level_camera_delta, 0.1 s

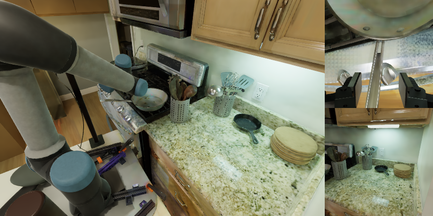R -234 497 825, -17 89 42, 30 45 -84, 40. Camera 664, 0 59 80, 100 0 0

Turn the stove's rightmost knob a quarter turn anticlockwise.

R499509494498498496500
